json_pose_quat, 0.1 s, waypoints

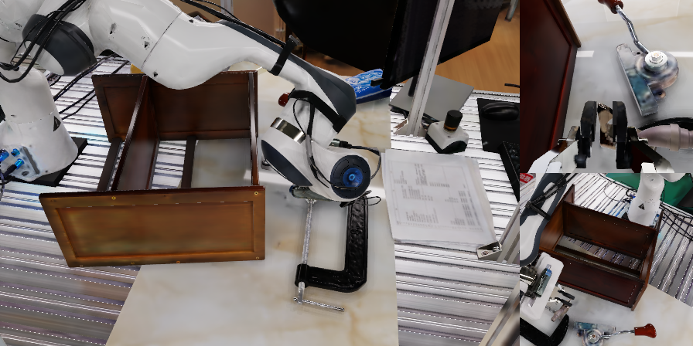R 630 -7 99, -32 74 -59, 95 23 -23, 16. Camera 695 -801 782, -14 73 -67, 98 19 0
{"arm": {"position": [0.630, -0.007, 0.099], "rotation": [0.409, -0.590, -0.668, -0.193], "gripper": 0.016}}

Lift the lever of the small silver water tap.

{"arm": {"position": [0.634, -0.021, 0.099], "rotation": [0.447, -0.552, -0.660, -0.244], "gripper": 0.014}}
